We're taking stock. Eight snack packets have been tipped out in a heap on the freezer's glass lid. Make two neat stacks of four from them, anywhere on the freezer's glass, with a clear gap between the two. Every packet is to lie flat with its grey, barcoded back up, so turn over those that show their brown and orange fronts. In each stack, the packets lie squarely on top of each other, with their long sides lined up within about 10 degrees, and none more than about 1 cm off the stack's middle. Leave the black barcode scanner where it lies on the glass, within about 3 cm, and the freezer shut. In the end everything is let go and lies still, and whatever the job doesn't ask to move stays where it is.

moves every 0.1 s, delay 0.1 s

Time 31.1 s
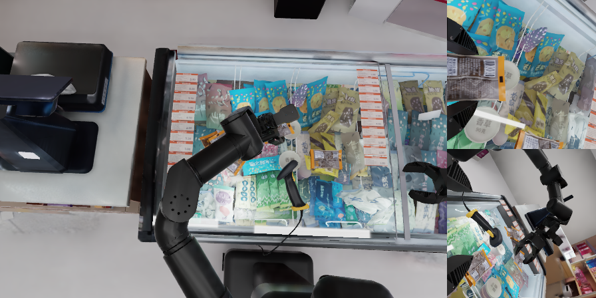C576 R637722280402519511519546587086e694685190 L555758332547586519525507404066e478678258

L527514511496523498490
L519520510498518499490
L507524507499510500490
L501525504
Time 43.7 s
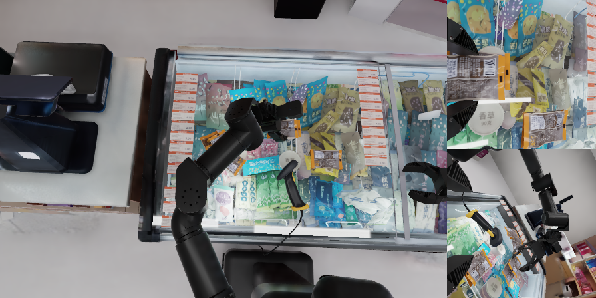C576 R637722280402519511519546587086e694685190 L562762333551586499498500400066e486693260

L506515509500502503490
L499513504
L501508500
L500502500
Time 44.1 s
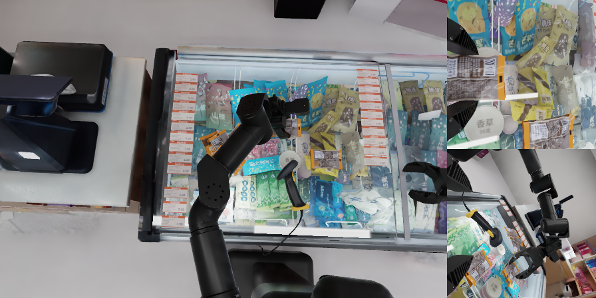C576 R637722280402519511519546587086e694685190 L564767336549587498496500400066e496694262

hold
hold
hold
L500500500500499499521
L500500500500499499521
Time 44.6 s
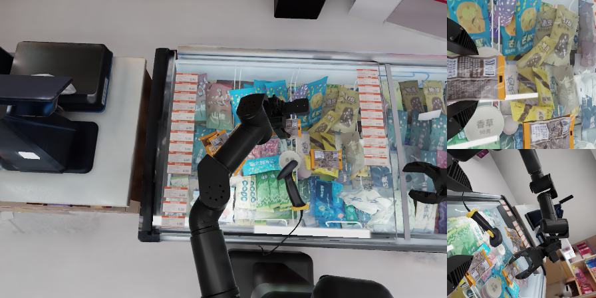C576 R637722280402519511519546587086e694685190 L564767336549587499496500400068e496695262

L500500499499500500517
L501499500499500500507
hold
hold
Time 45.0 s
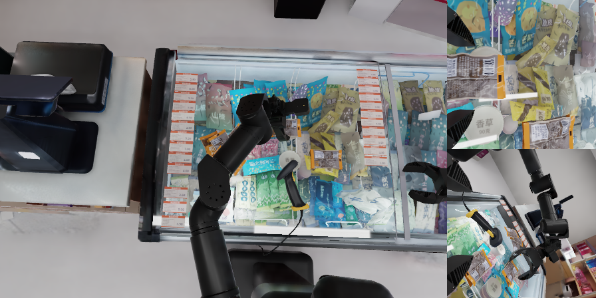C576 R637722280402519511519546587086e694685190 L564767336549587498496499400086e495694262

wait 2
L496487498501501500500
L492475496501503500500
L478470489502507501500
L467472481502510502500
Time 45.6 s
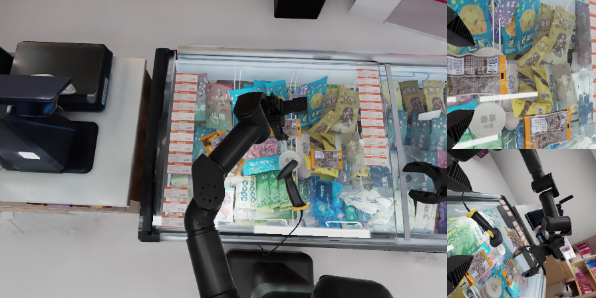C576 R637722280402519511519546587086e694685190 L560759333549587496491501400086e488691260

L454482476503513503500
L450489472504515503500
L446495469503515503500
L446497469503516503500e455504474
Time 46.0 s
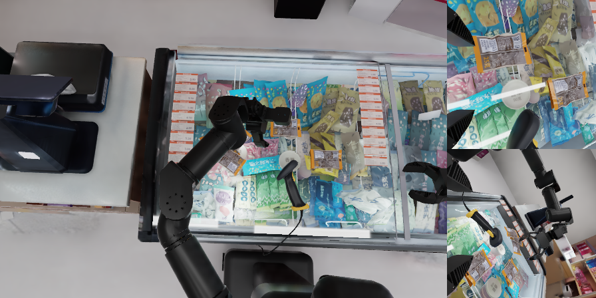C576 R637722280402519511519546587086e694685190 L539754322544589491471504404086e469687254

L446498469504516503500e459507473
L448498469503515502500
L450498471503514503500
L453498474503513503500
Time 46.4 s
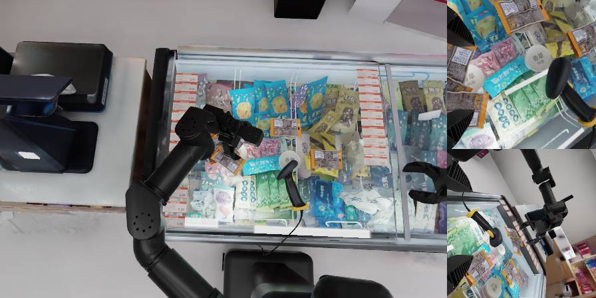C576 R637722280402519511519546587086e694685190 L519753311538592487452507412086e455687244

L467498481502509502500
L479499489501505501500
L491500494500503500500
L497500498
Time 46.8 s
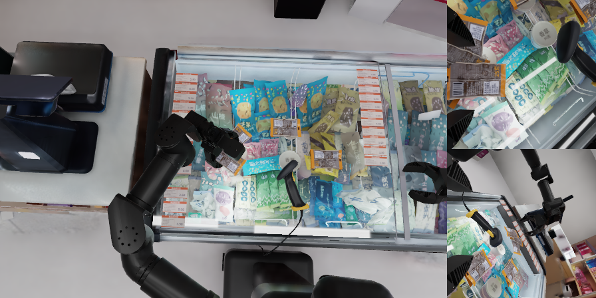C576 R637722280402519511519546587086e694685190 L506752304535593485442509419086e448687237

hold
hold
L502510498501500500500
L505520496502500499500
L505528494
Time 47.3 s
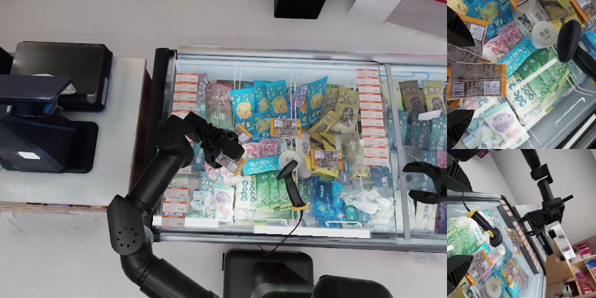C576 R637722280402519511519546587086e694685190 L507755304536593487442511419086e447688236

L504531494501500499500
L503527497
L501521498
L500513500
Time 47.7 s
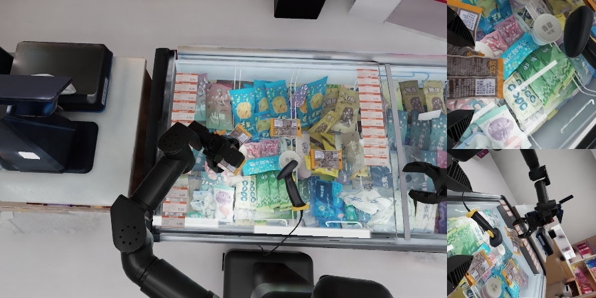C576 R637722280402519511519546587086e694685190 L509765303537592488443513419086e447691236

L499508500
L499504500
hold
hold
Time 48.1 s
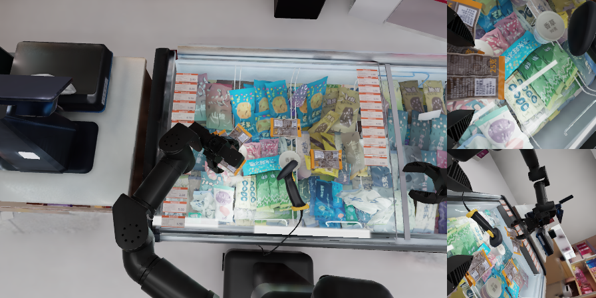C576 R637722280402519511519546587086e694685190 L508767303537592488443512419086e448692237

hold
L500501500500501500471
L501501500500501500471
L500500500500500500476
L500500500500500500490
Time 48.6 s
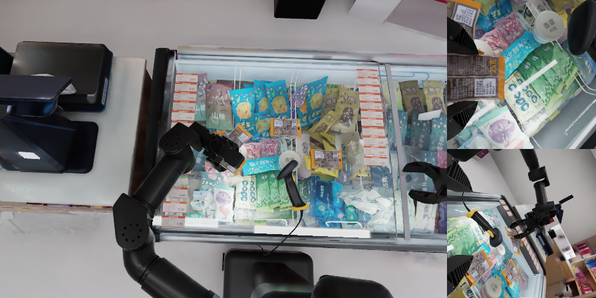C576 R637722280402519511519546587086e694685190 L509767303536592488442512420066e448692237

L500500500500500500491
L500500500500500500491
L502484501500499500491
L505469502
L522465514500494499490
L536470523498490498490
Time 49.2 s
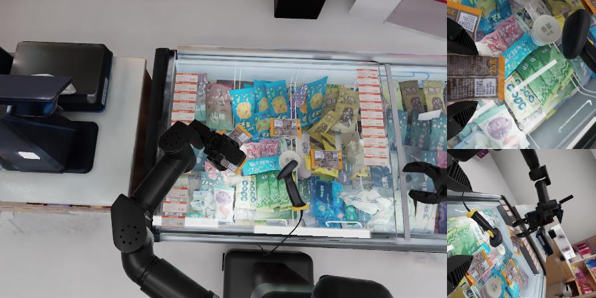C576 R637722280402519511519546587086e694685190 L511759305537592489447511416066e450690239

L552482528496488497490
L558492535496484497490
L560498535496484497490e543512532
L559498535495484497490e548514529
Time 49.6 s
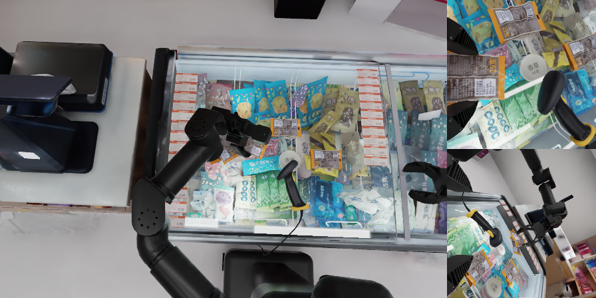C576 R637722280402519511519546587086e694685190 L534754318542590492466508406066e464689250

L561501534494483496490
L560502535495483496490
L549510530496486497490
L539517524497488498490
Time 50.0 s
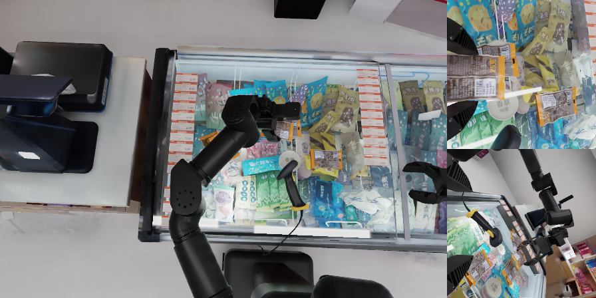C576 R637722280402519511519546587086e694685190 L559756332548588496489502401066e484694259

L520522514498492499490
L508522505499497499490
L501516502
L501509500
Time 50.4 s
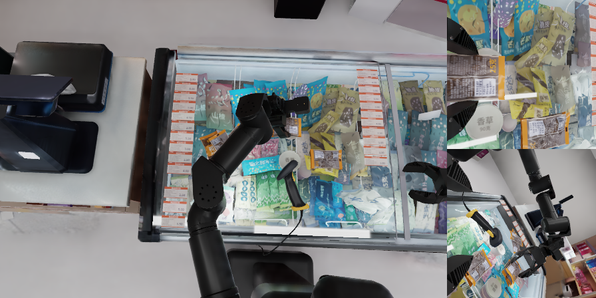C576 R637722280402519511519546587086e694685190 L564765335549587498496499400066e494697262

L501502501
hold
hold
hold
